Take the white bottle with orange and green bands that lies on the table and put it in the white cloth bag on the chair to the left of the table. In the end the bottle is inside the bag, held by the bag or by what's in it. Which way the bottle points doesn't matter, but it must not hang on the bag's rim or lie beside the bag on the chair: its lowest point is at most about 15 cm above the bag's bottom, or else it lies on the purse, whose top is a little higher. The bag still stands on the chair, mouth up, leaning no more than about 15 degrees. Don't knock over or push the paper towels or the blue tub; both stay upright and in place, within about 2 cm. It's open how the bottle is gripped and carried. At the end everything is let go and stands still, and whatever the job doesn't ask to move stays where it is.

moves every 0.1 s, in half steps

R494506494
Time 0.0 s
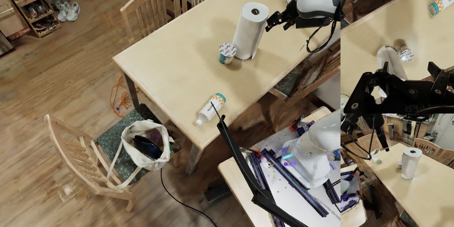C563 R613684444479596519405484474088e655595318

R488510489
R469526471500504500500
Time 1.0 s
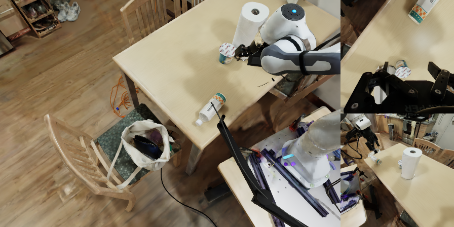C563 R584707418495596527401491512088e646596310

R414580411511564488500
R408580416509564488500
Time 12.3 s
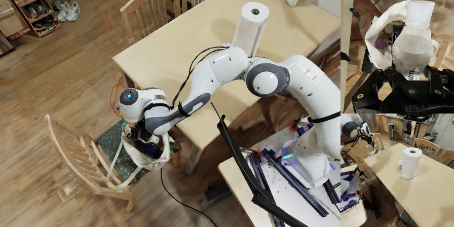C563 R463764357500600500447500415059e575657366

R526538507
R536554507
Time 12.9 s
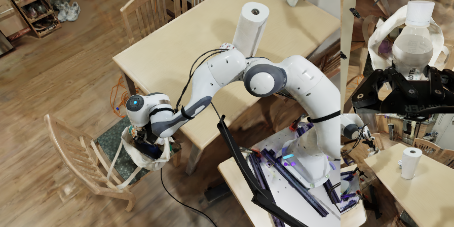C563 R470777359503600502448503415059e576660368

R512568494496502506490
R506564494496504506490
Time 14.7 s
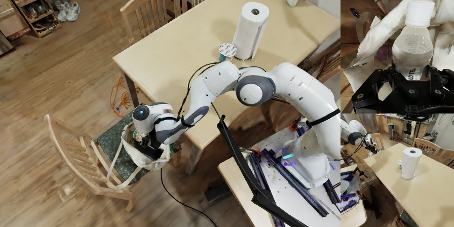C563 R472797360502600502447503415059e574672367

R498502494496502504490
R502502496
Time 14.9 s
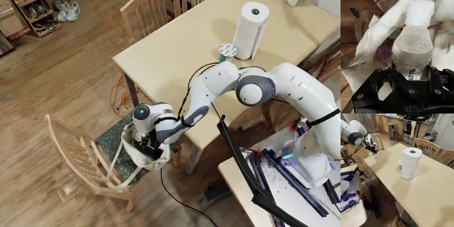C563 R471797360500600502447501415059e574672367

R504500496
R506500496
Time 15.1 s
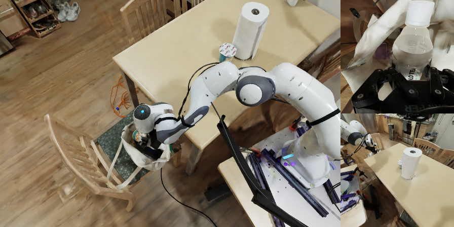C563 R471798360500600501446501416059e574672367

R506498496
R504496498
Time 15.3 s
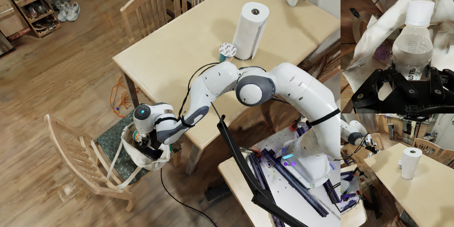C563 R471798359500600501446500416059e574672367

R504496500
R504496502
R502496502
R502494502
R502494502
R502494502
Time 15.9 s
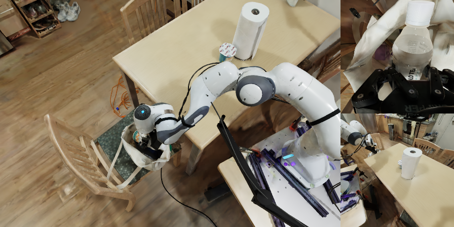C563 R471798359500600501447500415059e574672367

R502496502
hold
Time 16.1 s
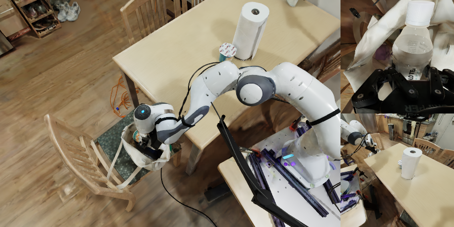C563 R471798359500600501447501415059e574672367

hold
hold
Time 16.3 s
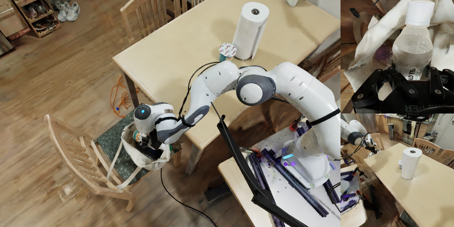C563 R472797359500600501447501415059e574672367

hold
hold
R500500500500500500515
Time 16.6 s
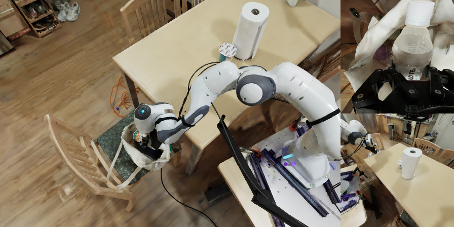C563 R472797359500600501447501415059e574672367

R500500500500500500515
R500500500500500500515
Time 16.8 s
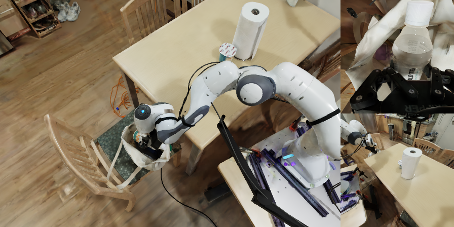C563 R472797359500600501447501415069e574672367

R500500500500500500509
hold
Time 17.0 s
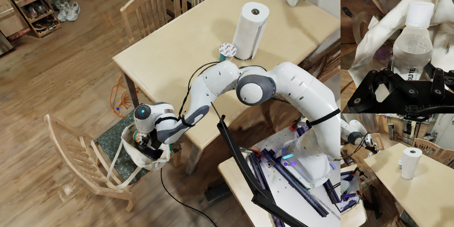C563 R472797359500600501447501415074e574672367

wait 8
R500496500
R500492500
R500478500
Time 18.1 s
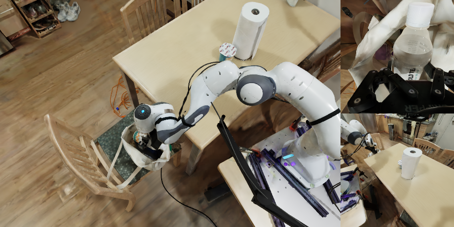C563 R472797359500600501447501415074e574671367

R500464500
R502446500
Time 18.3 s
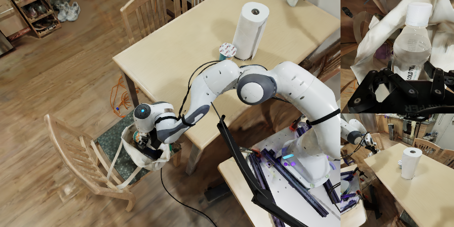C563 R471795360499600501447501415074e574670367

R504430498
R506412496
